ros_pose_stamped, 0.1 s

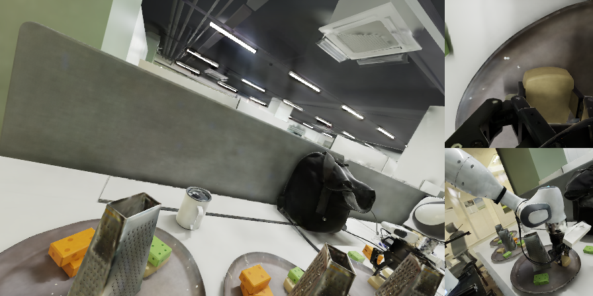R 507 -360 17, 1 16 -99, -100 4 0, 49. Camera 312 513 346, 88 -45 -16, -37 -86 36
pose: {position: {x: 0.5069, y: -0.3599, z: 0.0166}, orientation: {x: -0.691, y: 0.719, z: 0.054, w: 0.056}}
gripper: {position: 0.0494}

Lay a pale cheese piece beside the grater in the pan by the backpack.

gripper: {position: 0.0846}
